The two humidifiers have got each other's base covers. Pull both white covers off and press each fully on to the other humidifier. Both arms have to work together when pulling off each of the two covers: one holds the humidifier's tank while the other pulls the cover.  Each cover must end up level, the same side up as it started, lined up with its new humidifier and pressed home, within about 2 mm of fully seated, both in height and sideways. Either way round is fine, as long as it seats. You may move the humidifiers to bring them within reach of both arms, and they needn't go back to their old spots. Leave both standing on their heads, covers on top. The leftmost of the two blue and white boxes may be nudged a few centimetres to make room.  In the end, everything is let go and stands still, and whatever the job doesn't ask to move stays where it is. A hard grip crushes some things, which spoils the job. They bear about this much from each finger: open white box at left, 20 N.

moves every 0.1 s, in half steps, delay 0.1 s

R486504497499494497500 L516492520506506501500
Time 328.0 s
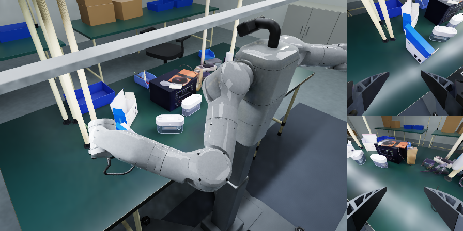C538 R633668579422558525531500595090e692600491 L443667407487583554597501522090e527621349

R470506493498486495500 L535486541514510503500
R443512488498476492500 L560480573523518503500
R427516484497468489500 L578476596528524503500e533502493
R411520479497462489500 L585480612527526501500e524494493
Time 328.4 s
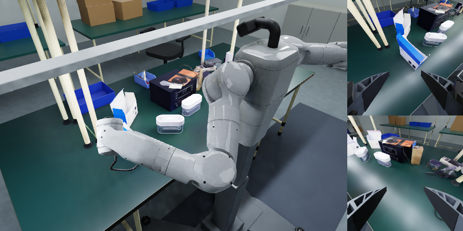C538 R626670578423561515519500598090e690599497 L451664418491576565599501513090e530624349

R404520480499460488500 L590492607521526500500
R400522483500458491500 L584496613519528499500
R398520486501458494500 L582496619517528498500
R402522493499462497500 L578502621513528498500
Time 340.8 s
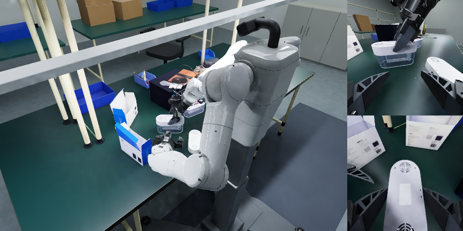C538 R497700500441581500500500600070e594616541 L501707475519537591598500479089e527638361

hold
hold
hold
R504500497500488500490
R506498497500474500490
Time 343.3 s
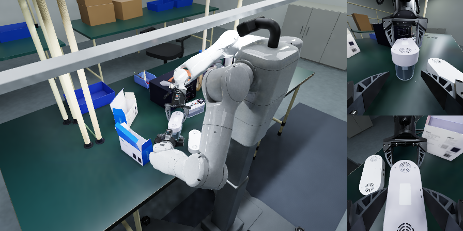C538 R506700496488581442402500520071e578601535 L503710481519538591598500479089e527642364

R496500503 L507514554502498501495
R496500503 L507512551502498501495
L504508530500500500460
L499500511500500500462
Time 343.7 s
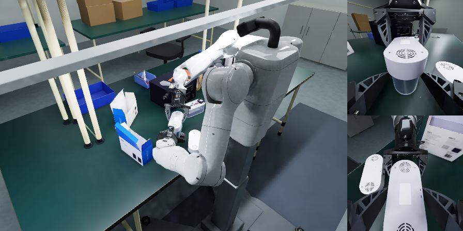C538 R506700496489581442402500520071e577601535 L505712489519537591598500480079e527646370

L497500501499500502476
L497500501499500502487
L497500501500500500487
L497500501500500500487
R499492502
R499486502
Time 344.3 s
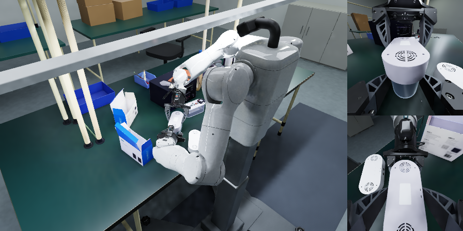C538 R506700496488581442402500520071e577600535 L505712490519537591598500479061e527647371

R499470502
R500458500
R500452500
R501452498
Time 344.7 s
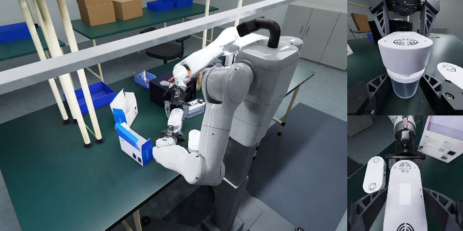C538 R506695497488581443402500520071e578597536 L505712490519537591598500479061e527647371

R499468497
R499486497
R502496496
R501498498
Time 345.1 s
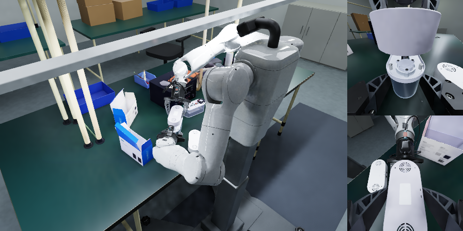C538 R506690497488581443402500520070e580594538 L505712490519537591598500479061e527647371

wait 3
R508488511493510501490 L499500497500500500530
R517478523487520502490 L499500497500500500530
R536464556480536507490 L495492475500500500522
R549452574474548511490 L492484452
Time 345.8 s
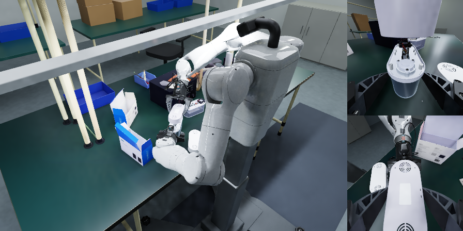C538 R508687500481577439405500530070e587593541 L505711489519537591598500480088e527646369

R561460598476546510490 L497476426495496502500
R566470606482536508490 L507468411492492502500
R569498612495532502490 L552458408479480500500
R571518613504532497490 L589454411470470502500
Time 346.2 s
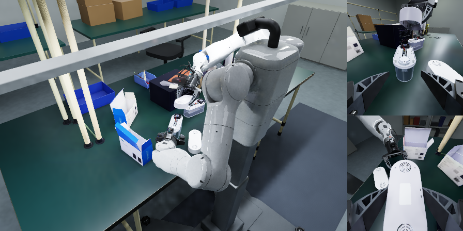C538 R519680519458566438417500556070e611592550 L504705476512541590599501486089e530637359

R572534602507540495490 L630474452468484501500
R574542599506548492490 L637504490465498497500e561474480
R564536571505540491490 L607516508477508497500e530506503
R546526550504532493490 L571518507489512499500
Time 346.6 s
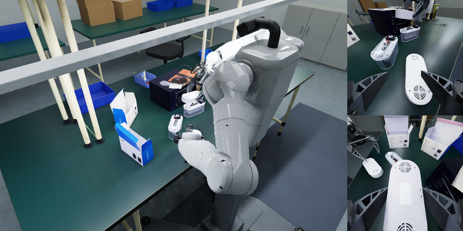C538 R533686540445570455437500577070e627591551 L525703468504561579600501494089e542625348

R521512520502516496490 L532516499495508502500
R509506505 L511504501
hold
Re505508498
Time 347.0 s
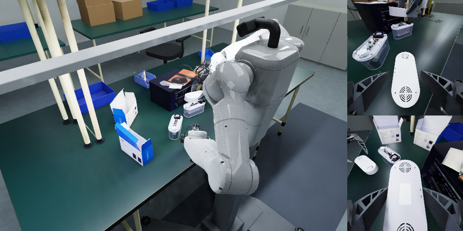C538 R537688544442572462445500584070e633592550 L532705468507564576599501490089e543626349

R500510500 L502506505
R501516498 L501512510
R500520500 L501516512
R500520500e485502503 L501516512
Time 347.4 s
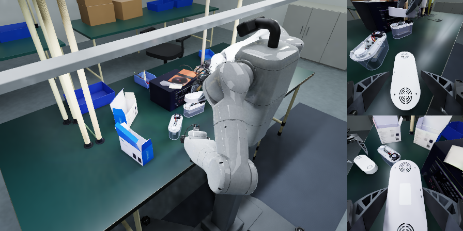C538 R537690544442572462445501584070e633593550 L532707469508564576599501489089e542627349

R500522500 L502516513
R502522501 L501516514
R500522500 L501514514
R500522500 L501514514
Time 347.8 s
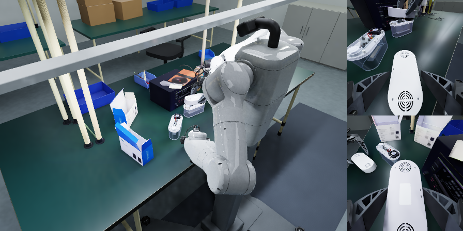C538 R537694544442572462445500584070e630594550 L532711471507564576599501489089e543631352

R497514496 L502514513
R494508494 L502516513
R490506493501500498490 L501516514
R490508493502500496490 L501514514
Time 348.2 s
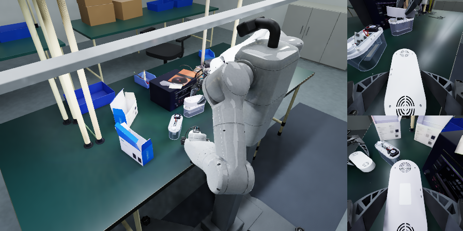C538 R536696544442572462445500584070e628595550 L533714473507565576599501489089e543633354

R492508494504498493490 L501508510501500498467
R494510494506498492490 L500502504501500498467
R496510495507498490490 L501498503501500498479
R498512495506498489490 L501498503500500500487
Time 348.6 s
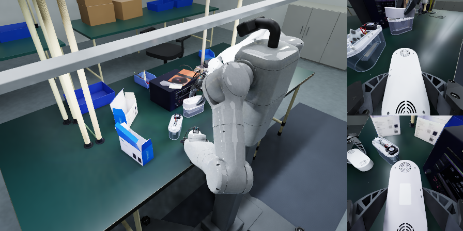C538 R535698543446576464445500584071e626595551 L533716474508564576599500489070e543635355

R500512496506498489490 L501498503500500500487
R500512496506500492490 L501498503500500500487
R500512496505500496490
R502512496
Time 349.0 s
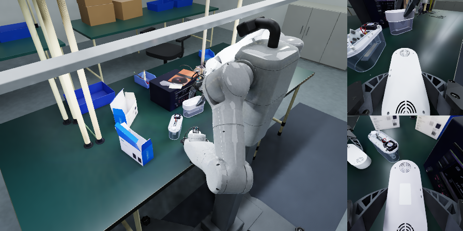C538 R535700543450580468446500584071e623594551 L533715474508565576599500489070e543635355

R501508498
R502506501
R503506499
R503506499
R503506499
R503506499
R503506499
R503506499
R503504499501498498521 L500480500
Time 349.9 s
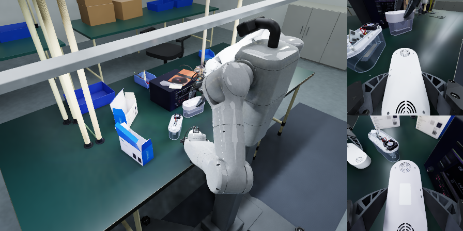C538 R535700543450581468445500584070e623594551 L533715474508564576599500489070e543635355

R503500499501498498521 L497462501
R507476504500500500516 L489436508500508500490
R513452509 L483420516497516501490
R531428523497500505500 L462404532499518502490
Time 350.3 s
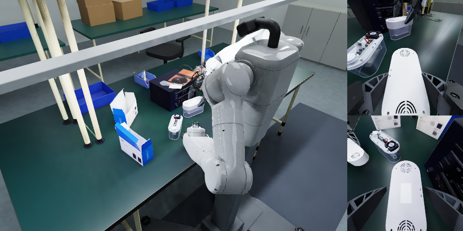C538 R535698543451581467445500584090e625592551 L533706476511565575599499486070e540634354

R545418531494500508500 L450398546501518503490
R546426534494502511500 L427416565502504505490
R539440528494500511500 L413434578503490506490
R522468514 L412466587497488505490
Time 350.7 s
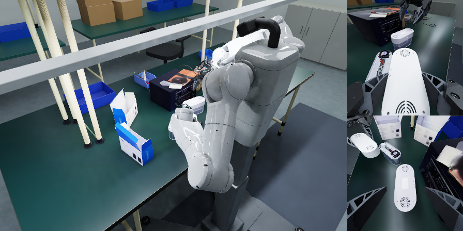C538 R543683548447576464445500583090e637587549 L522690485516567573598499480070e528637360

R507490508 L420490589488494505490e435562608
L438498578487504507490
L453498561490510506490
L474500531494506503490
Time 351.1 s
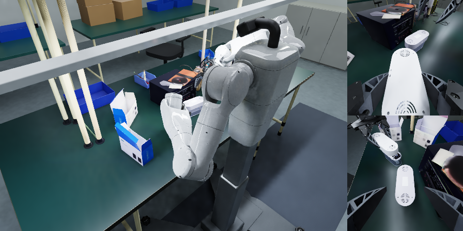C538 R545680549445575463445500583090e641587548 L510689499513573567598499481070e518647376

L483496511
L496500500
hold
hold
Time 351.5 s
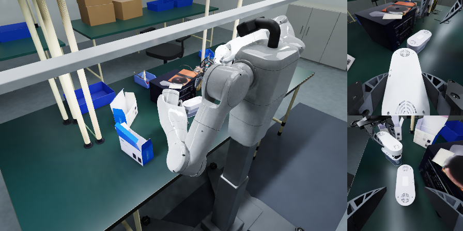C538 R545680549445575463445500583090e641587548 L507689502513574565598500480070e514648381

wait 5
L500508500
L500516500
L500520500
L502520501
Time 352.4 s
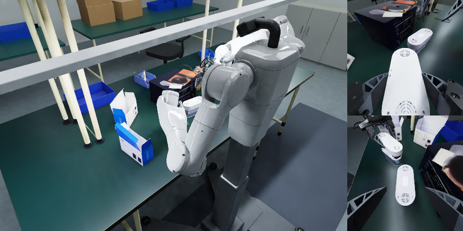C538 R545680549445575463445500583090e641587548 L507691501513574565598501480070e514647381

L502520501
L503520499
L503520499
L503520499
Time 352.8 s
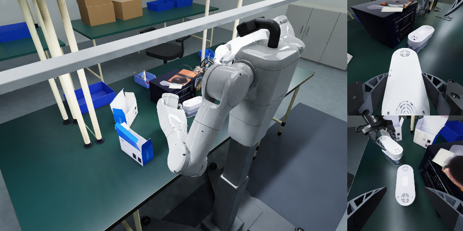C538 R545680549445575463445500583090e641587548 L507694501513575565598501480070e514648381

L502514496
L500508491
L499506488
L496506486503500499490
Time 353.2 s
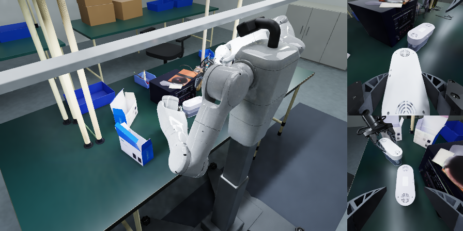C538 R545680549445575463445500583090e641587548 L507697500513574565598500480070e515648380

L498508492508500498490
L498512492510500499490
L499514493510498499490e508492481
L499514493511498497490
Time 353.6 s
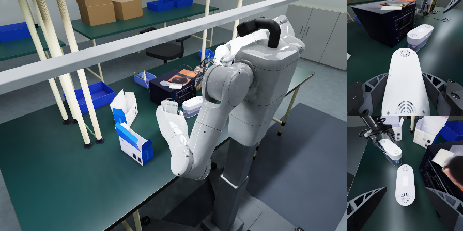C538 R545680549445575463445500583090e641587548 L507698500514570570598501479070e517647377

L501514494508500498490
L498514495506500497490
L499514497
L499516497
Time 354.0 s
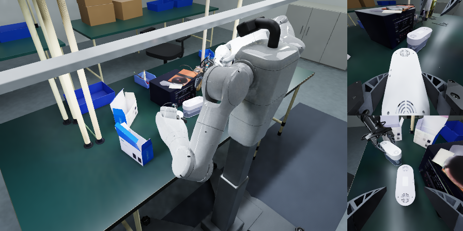C538 R545680549445575463445500583090e641587548 L507700499516565575598501479070e518646374

L499512497
L501506498
L501506498
L501506498
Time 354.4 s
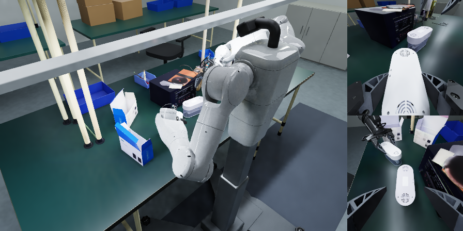C538 R545680549445575463445500583090e641587548 L507701499516565575598500479070e518646374

L501506498
L501506498
L501506498
L501506498
L501502498500498500521
L501500498500498500521
L499476490500500500515
L496452482
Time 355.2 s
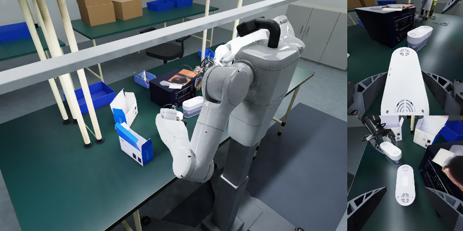C538 R545680549445575463445500583090e641587548 L507700499516565575598500479089e519645373

L491430461505500498500
L490418447511500497500
L489430444510500499500
L493446451507500499500
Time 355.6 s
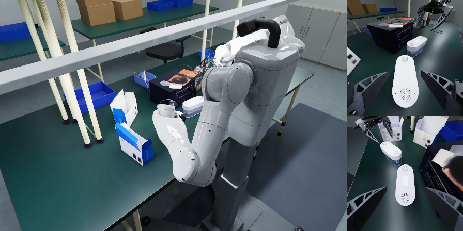C538 R545680549445575463445500583090e641587548 L505685492516560578598500479089e519639365

L498474470
L500496487
L504502497
hold
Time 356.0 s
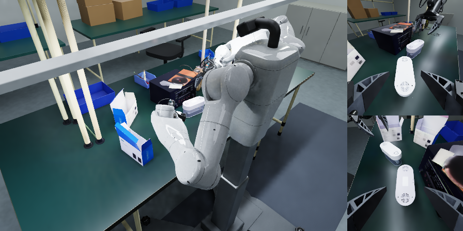C538 R545680549445575463445500583090e641587548 L504680487516558580598500479089e521635360

hold
hold
hold
hold
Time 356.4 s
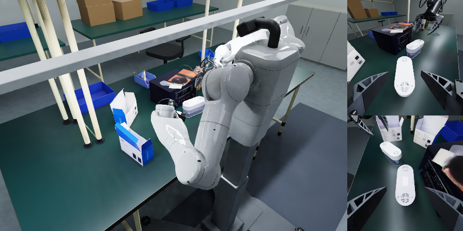C538 R545680549445575463445500583090e641587548 L504680487517558580598500479089e521635360

hold
hold
hold
hold
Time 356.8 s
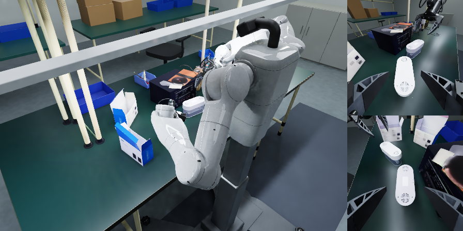C538 R545680549445575463445500583090e641587548 L504680487517558580598500479089e521635360

hold
hold
hold
hold
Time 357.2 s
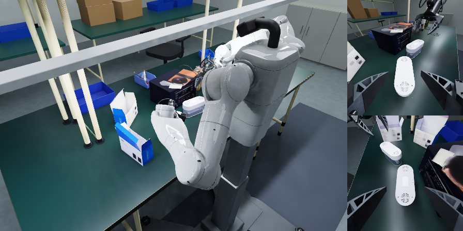C538 R545680549445575463445500583090e641587548 L504680487517558580598500479089e521635360

done
